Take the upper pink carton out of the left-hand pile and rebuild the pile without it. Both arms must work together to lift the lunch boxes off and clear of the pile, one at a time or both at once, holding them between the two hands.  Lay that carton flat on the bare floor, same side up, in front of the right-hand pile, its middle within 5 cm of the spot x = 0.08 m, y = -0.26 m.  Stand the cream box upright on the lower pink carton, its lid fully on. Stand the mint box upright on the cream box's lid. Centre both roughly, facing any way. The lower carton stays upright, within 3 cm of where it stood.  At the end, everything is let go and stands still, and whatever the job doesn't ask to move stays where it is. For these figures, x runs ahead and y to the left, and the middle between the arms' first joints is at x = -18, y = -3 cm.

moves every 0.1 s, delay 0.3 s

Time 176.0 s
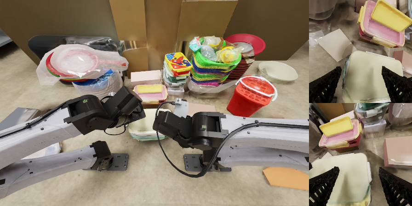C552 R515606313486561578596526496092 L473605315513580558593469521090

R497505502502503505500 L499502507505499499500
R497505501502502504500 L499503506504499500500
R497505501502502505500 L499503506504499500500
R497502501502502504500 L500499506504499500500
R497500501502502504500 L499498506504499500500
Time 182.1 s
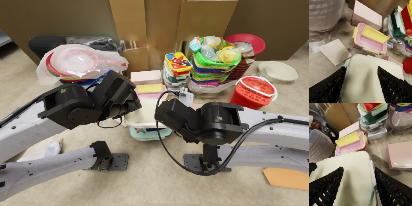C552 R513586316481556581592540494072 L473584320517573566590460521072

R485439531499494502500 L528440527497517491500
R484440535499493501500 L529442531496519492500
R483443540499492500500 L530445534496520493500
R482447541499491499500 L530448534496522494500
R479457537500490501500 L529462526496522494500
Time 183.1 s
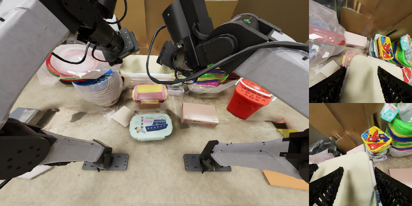C552 R514550344488554583591540487072 L473549351521572566591460515072

R469479536508490505500 L529483525504520490500
R468478538508491505500 L530479529506520490500
R469477543511492504500 L530479534509520489500
R469477547513494504500 L529480537510520489500
R470479550514494503500 L529483538511521489500
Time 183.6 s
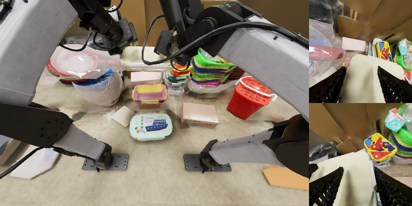C552 R512548355490553585591538487072 L472547362523572566591461511072

R472479538512494504500 L531483525509520489500
R473478538513494503500 L533482525510521489500
R472476540514494503500 L533480528510522489500
R470475548515495503500 L532479535511522489500
R472479539513494503500 L534483525509521490500
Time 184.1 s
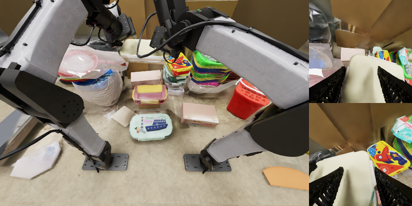C552 R509548369494547588592537487072 L469547378526566571591460505072

R471484538512494502500 L534489523508522491500
R470484538512493502500 L535490523507522491500
R467485545513494502500 L534490531508523491500
R466497543509494503500 L534505527503523492500
R466507536504495504500 L534519518498522493500
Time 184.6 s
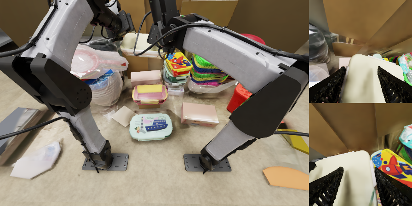C552 R506548383498539592592537487072 L466545393529559575591459497072

R467513529501495504500 L535527509494522494500
R468517522499495504500 L536531502491521494500
R470523516496495504500 L537534498489521495500
R470526512494495504500 L537537493487521495500
R470532508492494504500 L536540491487519496500
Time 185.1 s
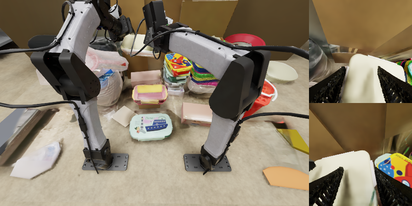C552 R502556395503539592593534483072 L463554407530560574592460495072

R470537505491493504500 L536542490488517496500
R470541502490492504500 L535544490488516497500
R471532501493491504500 L535536490490515496500
R471533502494491506500 L536528486492514497500
R471537502494490506500 L538525482493514498500
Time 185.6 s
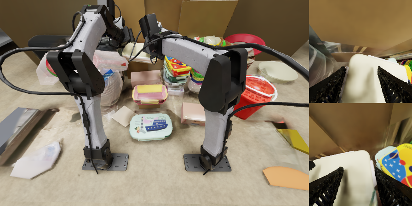C552 R500570398506549587592530476072 L461569411529569567593464496072

R472538504494491506500 L537532483492513498500
R473536506495492506500 L536533485492513499500
R475531507496493507500 L536532488493512499500
R476520507499493508500 L537520489495513497500
R477523506499493507500 L537526489494512497500
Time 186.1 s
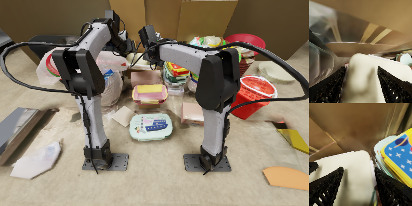C552 R499582398507556582593527474072 L461584410526576559595468499072

R477526506499494507500 L537531489494512497500
R477526506498493506500 L536534489493512497500
R478527507499493506500 L536529490494512496500
R478523508500493506500 L535521491497512495500
R479521507501493506500 L536518492498512495500
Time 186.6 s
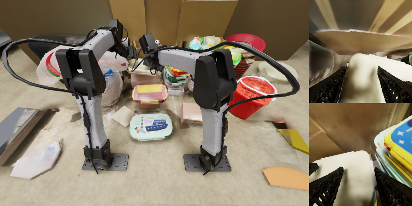C552 R499590398507559580593526473072 L461592410524579556596472500072

R479518507501493505500 L536518491497511495500
R479513507502493506500 L536512491498511495500
R479510508502493506500 L537511491498511494500
R479510507502493505500 L537512490497512494500
R478509507502493505500 L536511489496512494500
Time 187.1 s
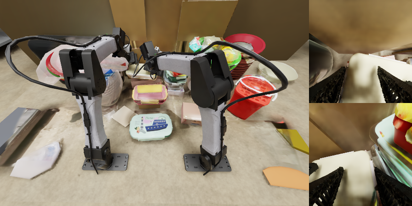C552 R499597398507560580593526473072 L461599410523580556596473500072

R478509507502492505500 L537511489496512494500
R478510506501492505500 L537513489496512494500
R478509505501492504500 L537513488495512494500
R478507505501492504500 L537513487495512494500
R478507505501492504500 L536513486494512494500
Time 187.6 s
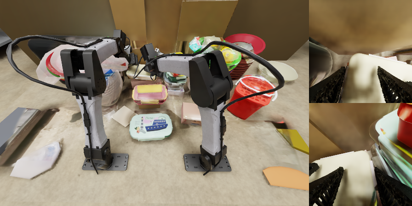C552 R499599399507559580592526472072 L461600411523579557596473499072

R478506504501492504500 L536513486494512494500
R478506504501492504500 L537513486494512494500
R478506504500492504500 L536513485494512494500
R478506504500492504500 L536513485494512494500
R478506504500492504500 L536513485494512494500
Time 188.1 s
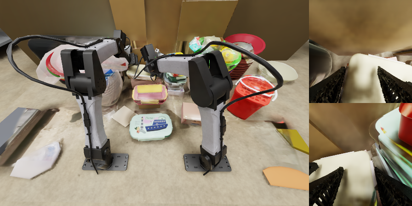C552 R499599399507559580592527473072 L461600411523578558596473499072

R487506504499496499511 L528504487495509496511
R496506503497499494510 L520496489495507499511
R509511502495503489517 L506495493496503504517
R523513501493506485511 L489495498498499508511
R521513499493505487506 L490500498498499507506
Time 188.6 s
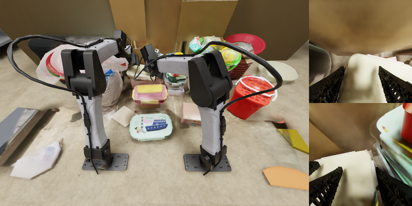C552 R498600399506560580593527473083 L463600411523578558596473497083

R520514498493505488500 L489505497496499506500
R517504497494504490500 L491496496496499505500
R515493497495504491500 L492487496496499504500
R515475496496503491500 L493473494497499503500
R515462494496503491500 L494466490496499503500
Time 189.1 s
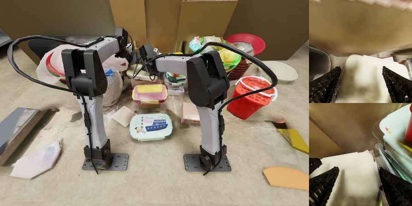C552 R498598400507559580593526473093 L464597412522578559597474497093

R518448490500502491500 L497460484497499502500
R523440485503501490500 L500456479499498501500
R528436479506500489500 L502456473500498500500
R530426478509500489500 L502447469503497499500
R531430468507498491500 L502439455505496499500
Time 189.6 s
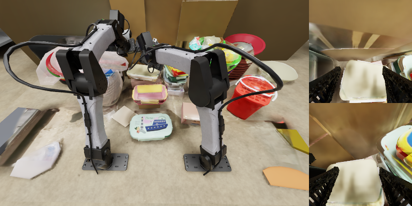C552 R496584400505556582592529475093 L465576413523571566596474494093

R532443457503497491500 L501435442506495499500
R531469452497497491500 L500454436501494500500
R528495450491497490500 L498480439496494501500
R524514453487496490500 L495503446491494503500
R519522466487497490500 L492517462489494504500
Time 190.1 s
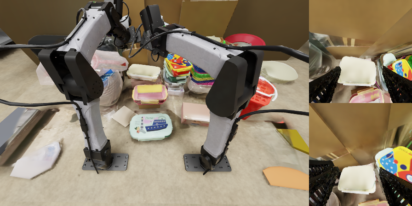C552 R502555389499543590592535484093 L470556398526564572595469493093

R519521465487497491500 L492515462490494504500
R520517461488497492500 L493510457491494504500
R521515453487497493500 L494506447491494503500
R520511462489498494500 L492499456494495503500
R521511462490499495500 L490500456494495503500
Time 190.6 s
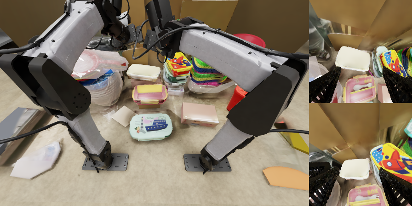C552 R505555376495549587594532488093 L473558384525569568595469498093

R522517461488499494500 L490506455492494504500
R522521454486498493500 L493512448490494504500
R520516463488498494500 L492510458491495504500
R521518462489498494500 L489510457492494504500
R521522460489498493500 L487512456492494505500
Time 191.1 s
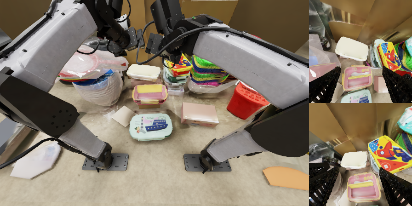C552 R507554363489554583594533491093 L476556368525571566594467500093

R520525454488498493500 L489517448491494505500
R519520464490499493500 L488512458492495505500
R519522465490499493500 L485513459494494505500
R519527464490499493500 L484518458494493505500
R518532457490498493500 L485524451493493505500
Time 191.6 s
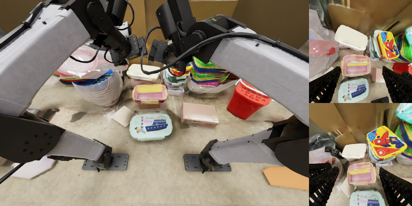C552 R509555349483558579594534495093 L478558353525574562594466503093

R518526466491499493500 L485516462495494505500
R518526468493500493500 L482517465496493505500
R517529468493500493500 L481522464496493505500
R516536462493499492500 L481529457495493505500
R518527472495501492500 L482520468497493505500
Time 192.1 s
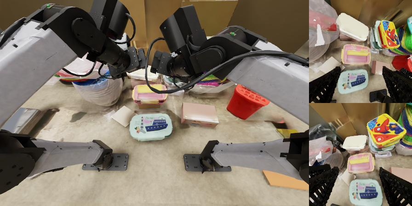C552 R509561336477562575593536499093 L479563338525576561593464506093

R520527475496503491500 L481519470498492505500
R521530475497504491500 L480524469498492506500
R521536470496503490500 L480531462497493506500
R523528479497504490500 L479522472498492506500
R524529483499505491500 L478525477499491506500
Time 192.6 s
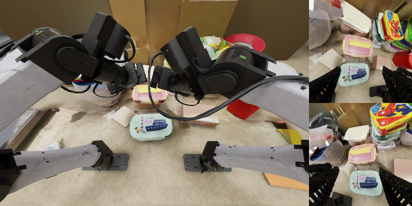C552 R507570323470565570592538505093 L479571324525576559593463508093

R524536484499505490500 L478533479499491507500
R522544481499504490500 L479542475498492508500
R520531489501505491500 L480528483500492507500
R519527496502506493500 L480524491501492506500
R518524500503507494500 L480524496502492506500
